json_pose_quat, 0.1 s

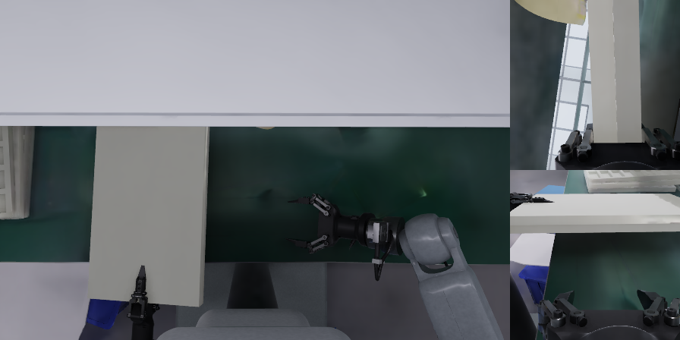R 223 -85 112, 6 82 -57, 100 -6 1, 85. L 109 251 77, 100 -4 -2, -3 -19 -98, 38. Camera 293 6 1058, 5 -1 -100, 0 -100 1
{"right": {"position": [0.223, -0.085, 0.112], "rotation": [0.313, -0.646, -0.608, -0.339], "gripper": 0.085}, "left": {"position": [0.109, 0.251, 0.077], "rotation": [0.432, -0.541, 0.465, -0.552], "gripper": 0.038}}

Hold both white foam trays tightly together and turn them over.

{"right": {"rotation": [0.313, -0.646, -0.607, -0.339]}, "left": {"position": [0.092, 0.236, 0.049], "rotation": [0.468, -0.505, 0.495, -0.530], "gripper": 0.000}}
